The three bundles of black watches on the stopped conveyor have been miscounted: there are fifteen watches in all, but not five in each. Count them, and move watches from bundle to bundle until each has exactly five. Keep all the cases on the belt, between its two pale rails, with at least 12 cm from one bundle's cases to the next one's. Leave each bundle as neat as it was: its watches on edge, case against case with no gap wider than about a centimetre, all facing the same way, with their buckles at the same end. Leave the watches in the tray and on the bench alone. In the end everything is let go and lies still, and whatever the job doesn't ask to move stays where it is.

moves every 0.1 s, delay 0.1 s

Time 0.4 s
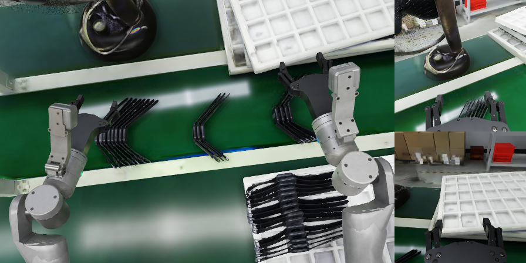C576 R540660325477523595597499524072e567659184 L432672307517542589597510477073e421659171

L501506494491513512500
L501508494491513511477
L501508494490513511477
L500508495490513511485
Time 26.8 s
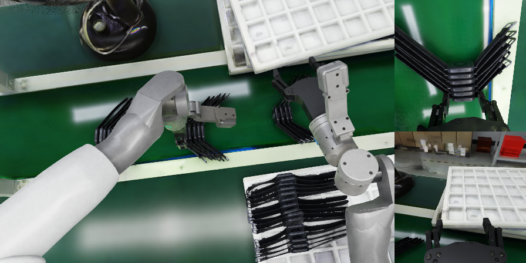C576 R535664321470535589593491535072e573657186 L476706295500600499507499400050e434604237

R479506491493488488500 L481478501
R480506491493489489500 L473478501
R486503494495492493500 L475483501
R488503495496493494477 L474487501
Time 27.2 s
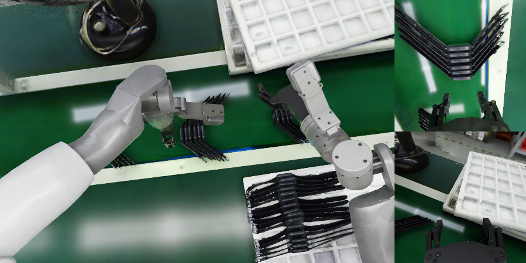C576 R527667318463548579585482550072e580654193 L468698295500600499508499400050e426599236

R487505494495493492477 L468488499
R486506494495492492485 L462487501
R491503497497495495500 L476491501
R492504497497495495500 L476493500
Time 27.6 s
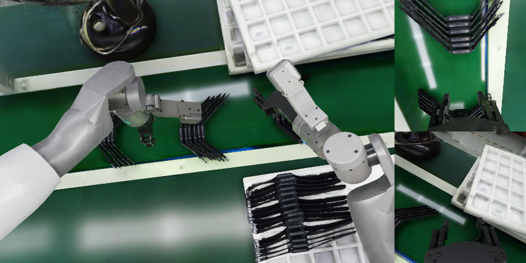C576 R523669315461557573578478559049e583651199 L456694295500600499508499400050e417595234

R488506494495493493500 L469493499
R487506494495492492500 L460491500
R492503497497495495500 L474493500
R492504497497495494500 L475494500501500501523
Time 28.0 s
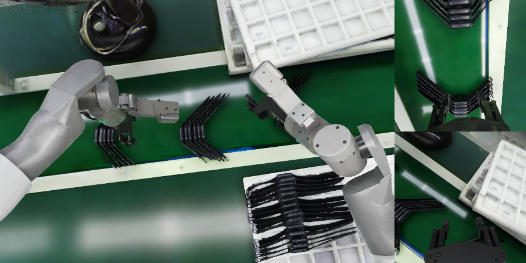C576 R518671313460564565570476567049e586648205 L444691295500600499508499400050e410592231

R489507494495493493500 L469494499500501500523
R487506494495492492500 L461493500500500500515
R493503498497495494500 L473495500
R492503497497495495500 L474496500
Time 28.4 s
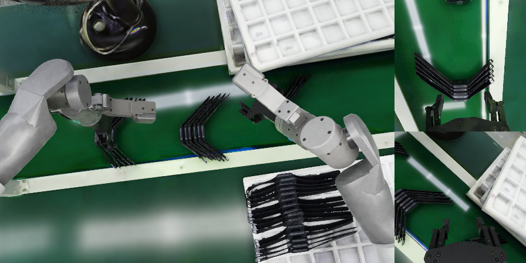C576 R514674310460572557561474575049e587644212 L433689295500600500508500400072e404590227

R490507495495493493500 L469496499
R488507494494492492500 L460494500
R493503498497495495500 L472495500
R493504498497495495500 L473496500e494491495
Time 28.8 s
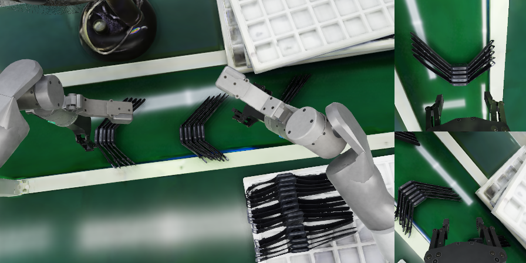C576 R510676308462578549552475581049e587640218 L422687294501600500507500400072e400589224

R490508495495493493500 L468496500e493491494
R488507495495492492500 L458494501
R492503498497495494500 L472496500
R489506495495493492500 L488498500
